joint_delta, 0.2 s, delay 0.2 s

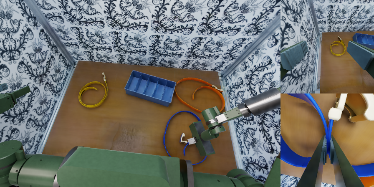R joints 27 73 -51 -136 82 42 2, 181 -328 28, -4 -2 -100, 95 31 -4, 6. L joints 44 -58 -81 -140 -132 40 -26, 253 461 394, 78 -3 -63, -3 -100 0, 86. Camera 65 -34 829, 44 4 -90, 10 -99 0

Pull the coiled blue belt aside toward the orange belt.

R500500500500500500500524
